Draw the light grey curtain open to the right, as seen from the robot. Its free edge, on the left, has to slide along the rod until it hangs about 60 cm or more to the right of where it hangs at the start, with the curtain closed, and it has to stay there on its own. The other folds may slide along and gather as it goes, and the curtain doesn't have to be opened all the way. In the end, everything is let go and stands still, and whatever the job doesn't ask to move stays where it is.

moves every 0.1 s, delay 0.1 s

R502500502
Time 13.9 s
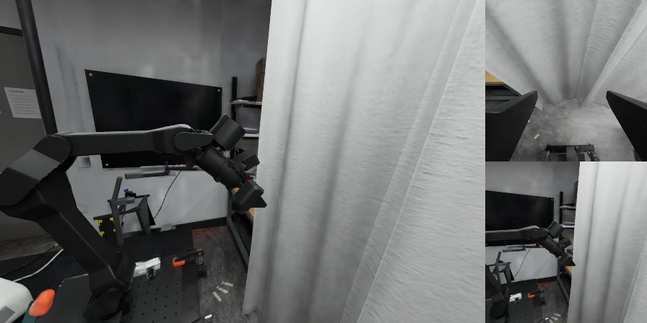C515 R516554349569567528534505406087

R506500506500499499500
R513501513500498497500
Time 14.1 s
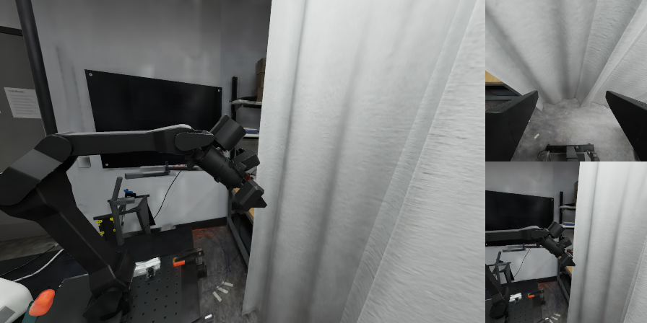C515 R517554349569567528534504406086

R519502522501497495500
R523503528501497493500
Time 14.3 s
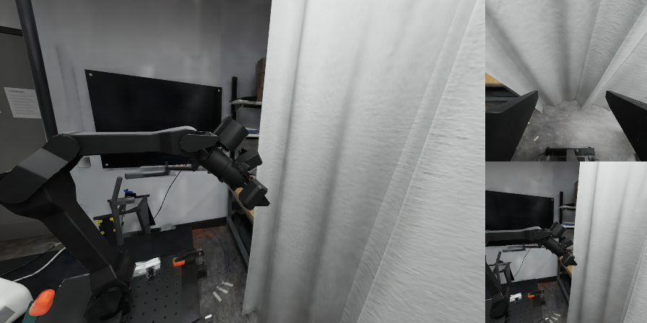C515 R520554353570565530536504407086

R525504535501496493500
R527506542501495492500
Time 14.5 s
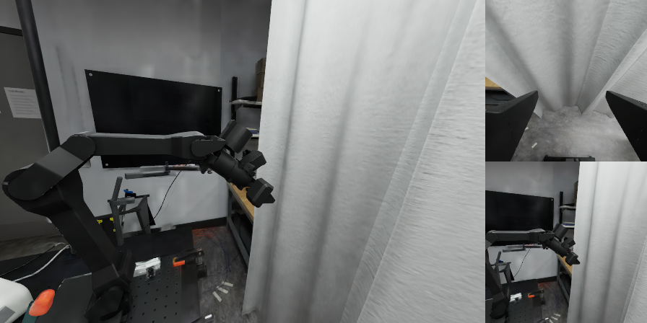C515 R525555359572561532538503408086

R526507549502494491500
R524509554503494490500
